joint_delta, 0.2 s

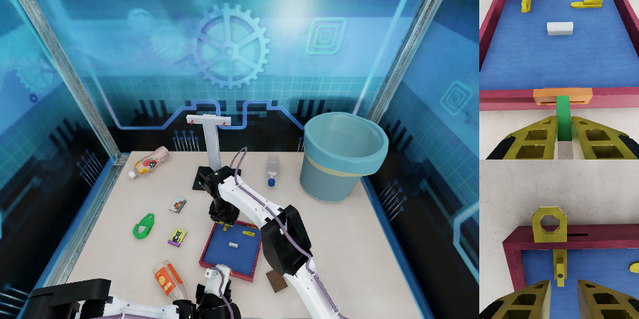R joints 41 141 130 -79 1 55, 361 5 62, 0 -1 -100, -25 -97 1, 19. L joints -80 100 37 5 -48 -51, 180 6 37, 80 -20 -57, -25 -97 -1, 10. Camera -42 -63 807, 69 3 -72, 2 -100 -1

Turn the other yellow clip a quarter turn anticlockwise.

R502509495512498502501 L500500500500500500490
